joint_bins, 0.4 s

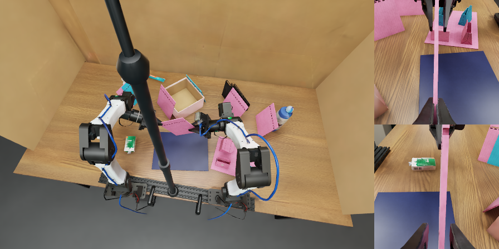R joints 10 89 55 -31 -64 -66, 287 -46 179, 3 92 -40, 100 -1 4, 22. L joints 2 99 70 -67 65 99, 295 104 188, -2 -91 -42, -100 3 -2, 4. Camera -126 -47 1003, 46 2 -89, 8 -100 1

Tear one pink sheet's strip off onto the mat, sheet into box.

129 128 128 129 129 130 0 128 128 128 128 128 128 0
